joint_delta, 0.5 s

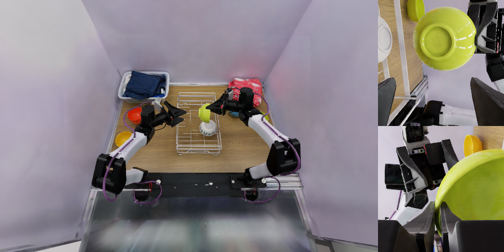R joints 13 84 60 4 -54 70, 332 -67 280, 36 91 -19, -2 -20 -98, 5. L joints -17 71 39 21 37 -75, 305 75 245, 57 -81 -16, -3 -21 98, 75. Camera -165 49 952, 49 -1 -87, -1 -100 1

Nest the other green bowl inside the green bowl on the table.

R399485668077590143495 L424586692237439720499
